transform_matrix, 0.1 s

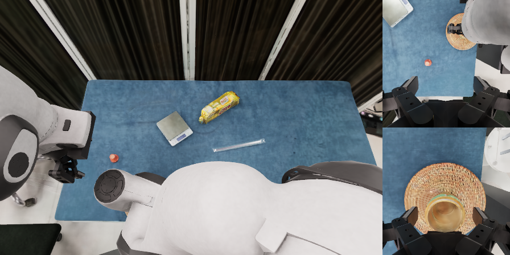R 247 142 46, 0 -1 -100, -100 -1 0, 85. L 329 244 308, -1 -2 -100, -100 1 1, 85. Camera 174 -29 843, 40 1 -92, 0 -100 -1
right matrix: 0.008 -1.000 -0.002 0.247 -1.000 -0.008 -0.010 0.142 0.010 0.002 -1.000 0.046; gripper: 0.085
left matrix: -0.007 -1.000 -0.012 0.329 -1.000 0.007 -0.019 0.244 0.019 0.012 -1.000 0.308; gripper: 0.085

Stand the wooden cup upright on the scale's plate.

right matrix: 0.007 -1.000 -0.001 0.248 -1.000 -0.007 -0.006 0.145 0.006 0.001 -1.000 0.043; gripper: 0.081
